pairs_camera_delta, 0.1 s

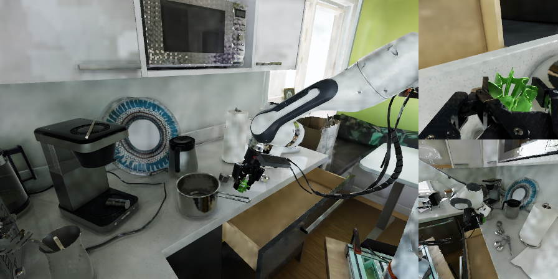R 130 189 806, -32 91 26, -84 -15 -53, 59. Camera 547, 0 -93 -36

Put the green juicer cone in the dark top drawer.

position x=+12 y=-1 z=-6 rotation rx=-0.2 ry=+0.5 rz=-1.4 grip=-40
